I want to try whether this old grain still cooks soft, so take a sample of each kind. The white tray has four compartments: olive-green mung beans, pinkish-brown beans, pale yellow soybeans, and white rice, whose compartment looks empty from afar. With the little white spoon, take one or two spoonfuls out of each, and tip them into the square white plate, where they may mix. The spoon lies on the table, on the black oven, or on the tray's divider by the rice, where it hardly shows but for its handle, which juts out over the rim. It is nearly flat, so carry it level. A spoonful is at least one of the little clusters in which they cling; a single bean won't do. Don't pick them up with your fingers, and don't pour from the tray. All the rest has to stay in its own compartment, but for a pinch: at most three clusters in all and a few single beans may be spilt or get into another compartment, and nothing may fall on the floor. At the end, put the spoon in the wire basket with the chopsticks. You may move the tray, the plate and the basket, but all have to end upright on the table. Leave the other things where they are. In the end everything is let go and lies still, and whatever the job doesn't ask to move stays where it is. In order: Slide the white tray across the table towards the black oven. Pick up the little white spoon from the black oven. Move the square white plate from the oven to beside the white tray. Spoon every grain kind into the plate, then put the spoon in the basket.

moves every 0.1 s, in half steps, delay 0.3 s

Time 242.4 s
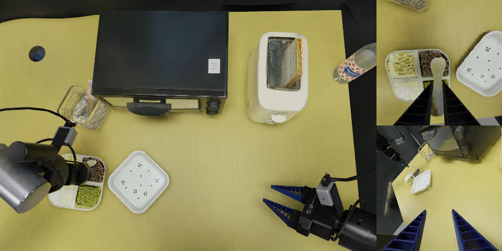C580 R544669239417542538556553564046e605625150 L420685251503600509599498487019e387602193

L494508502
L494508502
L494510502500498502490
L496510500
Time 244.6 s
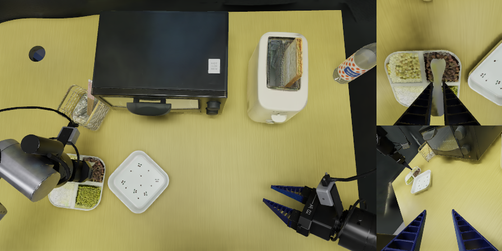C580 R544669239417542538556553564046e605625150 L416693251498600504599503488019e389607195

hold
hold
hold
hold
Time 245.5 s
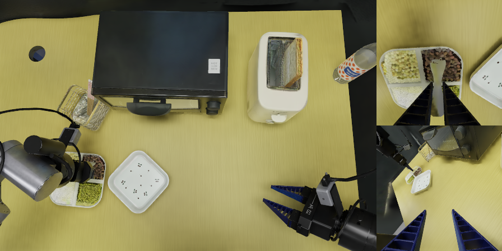C580 R544669239417542538556553564046e605625150 L416695251498600504599502489019e389608193

L501508492530500496490
L503504490518502497490
L501504492516500499490
L500506498522500498490
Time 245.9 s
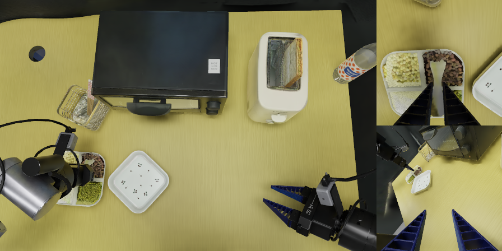C580 R544669239417542538556553564046e605625150 L416697252499597523600503491019e387606186

L501506492516500499490
L500504494516500499490
L502506496520500497490
L502506494512498497490
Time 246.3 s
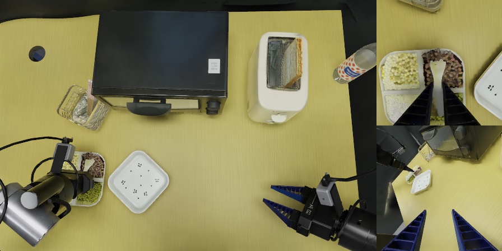C580 R544669239417542538556553564046e605625150 L415698250500594535600504491019e385605176

L502502496
hold
hold
hold
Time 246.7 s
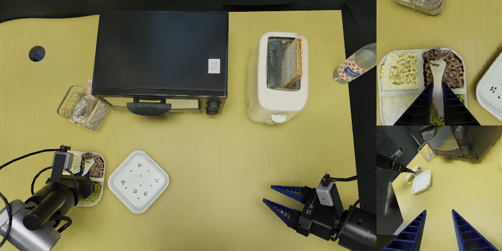C580 R544669239417542538556553564046e605625150 L415699250501590544600503492019e385606170

L502502502510498501490
L500504506518496499490
L500508502524496498490
L496510500530498498490
L498514494532500498490
L494512498532498498490
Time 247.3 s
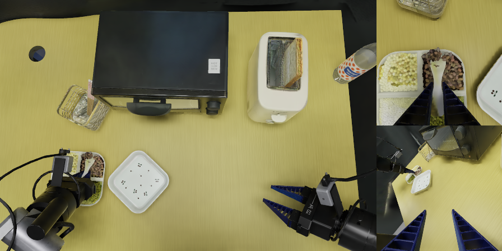C580 R544669239417542538556553564046e605625150 L415700252500584555600504494019e388610163

L496510500524498498490
L494508502520498499490
L494504504518498499490
L496502502512498499490
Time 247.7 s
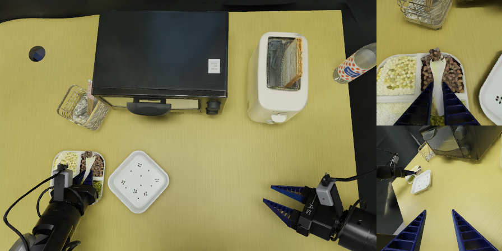C580 R544669239417542538556553564046e605625150 L416702251501569572600503495019e396617149

L494500502514500501490
L496500500520500501490
L495502490524498500490
L493498485528498500490
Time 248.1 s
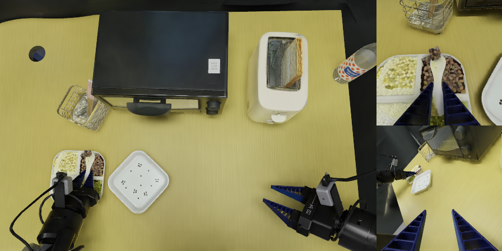C580 R544669239417542538556553564046e605625150 L416701253502560580600503496019e406622141

L491488483518498499490
L491480485508498501490
L496480496
L500492500
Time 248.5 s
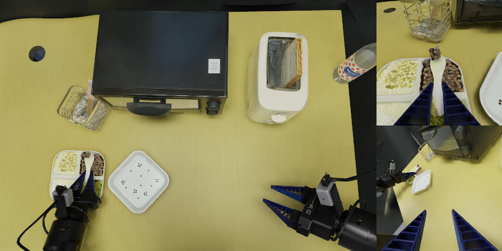C580 R544669239417542538556553564046e605625150 L416701251502546589600503497019e416627135

hold
hold
hold
L500498500
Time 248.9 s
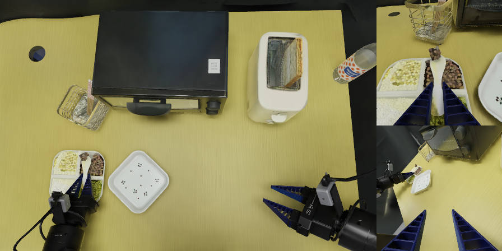C580 R544669239417542538556553564046e605625150 L415698249501544590600503497019e419627132

L504498500502500502490
L510498497504500504490
L513498493506500504490
L519498489506502504490
L525500484504504506490
L534500478502508504490
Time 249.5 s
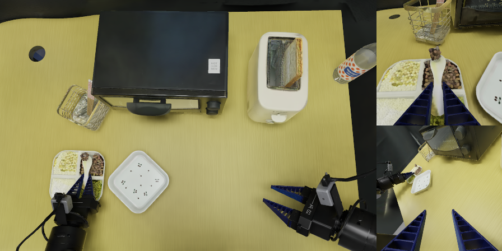C580 R544669239417542538556553564046e605625150 L417698249500541591600506497019e422627131

L544498477502510504490
L550500473502514504490
L554500472500518500490
L554502470498520500490
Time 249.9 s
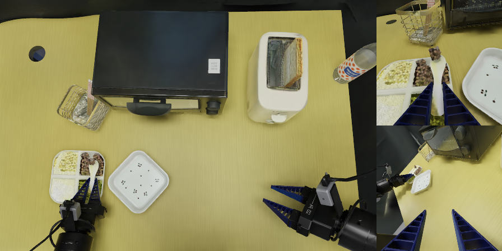C580 R544669239417542538556553564046e605625150 L422697246503540592599510493019e427627128

L556502470500520502490
L554502474500518502490
L548502475498516500490
L539500481498514500490
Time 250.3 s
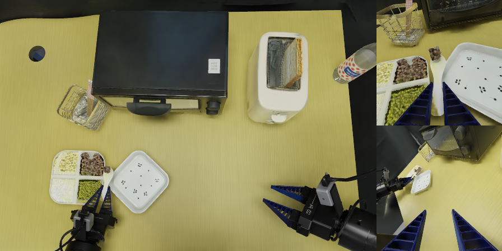C580 R544669239417542538556553564046e605625150 L433697240514539591597511480019e426624126

L533500482500512500490
L519498489494506502490
L506500494486502503490
L506496498478502504490
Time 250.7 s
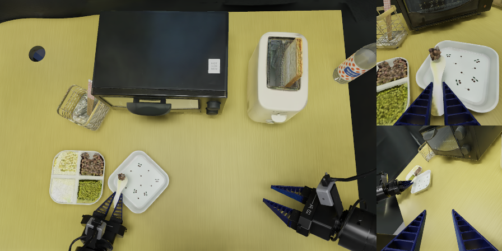C580 R544669239417542538556553564046e605625150 L443697235524540589594511469019e423621125

L508496499470502504490
L512490501466504506490
L514488503466504506490
L514486505468504506490
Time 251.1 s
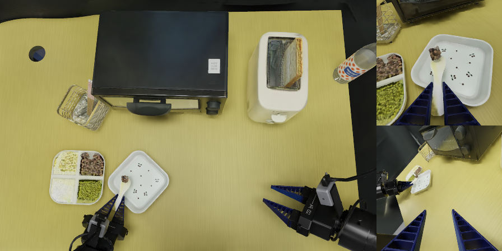C580 R544669239417542538556553564046e605625150 L443698234523555580594509467019e413617129

L512488505467504510490e429488603
L509486509467502512490e444498608
L509484513467502512490
L509484515469504512490
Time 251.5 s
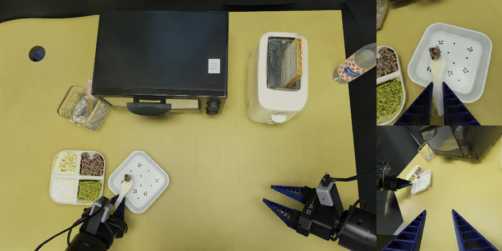C580 R544669239417542538556553564046e605625150 L444697233520576562593505464019e396613145

L507486517469504514490
L505488514475502512490
L505490516481502509490
L501498508490500505490
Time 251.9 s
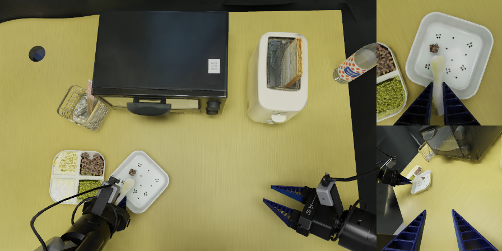C580 R544669239417542538556553564046e605625150 L446695234512591539592504462019e390615165

L499498508
L492492501496496502490
L486482505492494501490
L465472518488488503490
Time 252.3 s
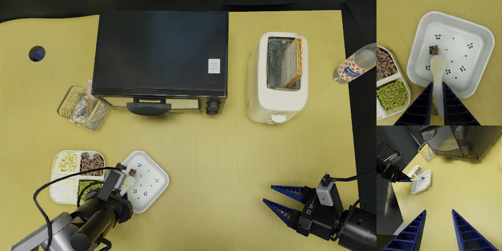C580 R544669239417542538556553564046e605625150 L446694236509594532592504461019e391618176

L446468526484484505490
L433474535486484505490
L429484535486486505490
L436492528488488505490
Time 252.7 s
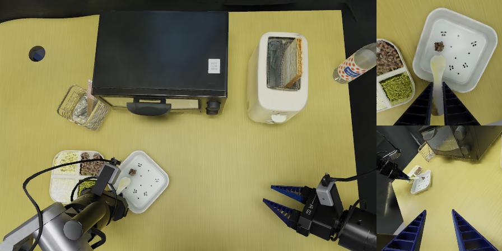C580 R544669239417542538556553564046e605625150 L441689238506597522595502468019e390615181

L436494528490488505490
L432494527488488503490
L432494529488488503490
L432494527488486505490
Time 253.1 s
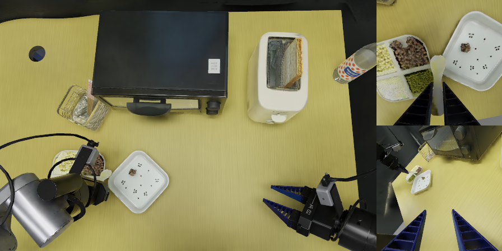C580 R544669239417542538556553564046e605625150 L430687243502599514597501475019e388610186

L432496527488486505490
L436496528488488503490
L442498524490490501490
L451502519492490501490
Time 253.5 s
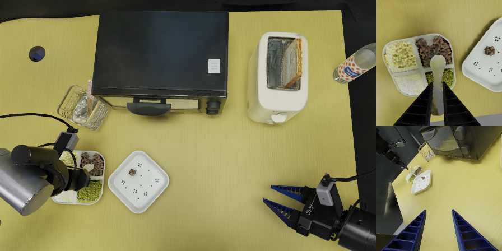C580 R544669239417542538556553564046e605625150 L415686249499600504599502484019e388608191

L459504513492492503490
L473504510494494502490
L479504509496496500490e501488518
L479506507496498500490e501486516
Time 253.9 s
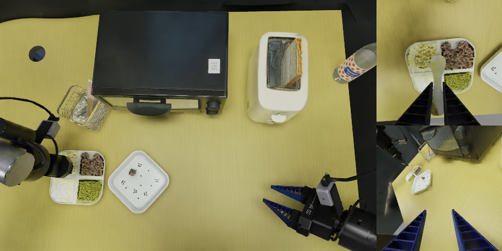C580 R544669239417542538556553564046e605625150 L404686253497600497599502490019e389606196

L477506506496498502490
L486504505
L490504503498498502490
L490504501
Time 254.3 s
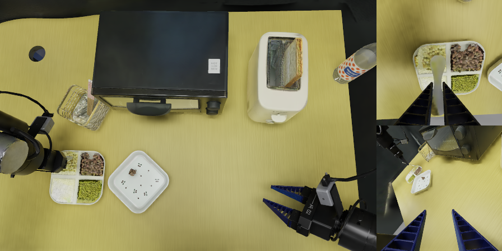C580 R544669239417542538556553564046e605625150 L401687254497600495600502491019e390605199

L492504501
L492504503498498500490
L490504503
L492502501e499490508
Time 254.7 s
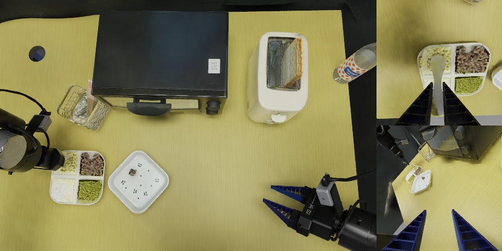C580 R544669239417542538556553564046e605625150 L398688255497600494600503492019e391605200

Le498488506
L496500502
hold
hold
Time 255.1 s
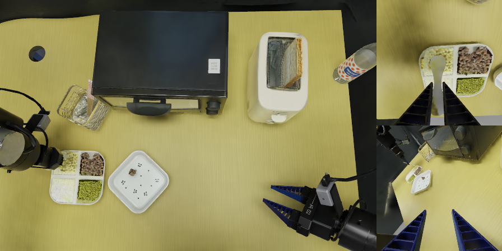C580 R544669239417542538556553564046e605625150 L397688256497600493600503492019e391605201

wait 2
L502504498
L504510496500498502490
L507512492
L511514493
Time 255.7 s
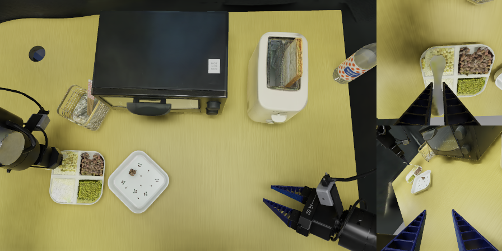C580 R544669239417542538556553564046e605625150 L397689256497600493600503493019e391605201

L506514494
L502516496
L500514496
L500510496
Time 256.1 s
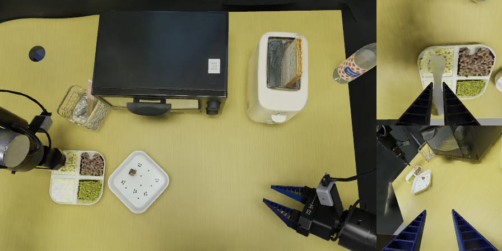C580 R544669239417542538556553564046e605625150 L398691255496600493600504494019e391605201

L500512496
L500514496
L500516494
L500518494
